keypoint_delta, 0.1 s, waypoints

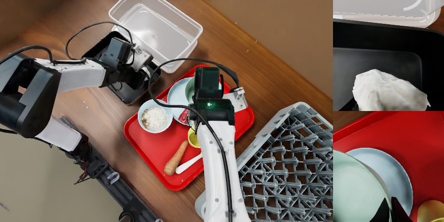R 147 643 190, 29 91 30, 33 20 -92, 5. L -76 750 346, 49 82 28, 72 -20 -67, 39. Camera 772, 1 96 27, 100 -1 0

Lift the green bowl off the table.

R486484514483502506486500517 L500500500496500503503498498
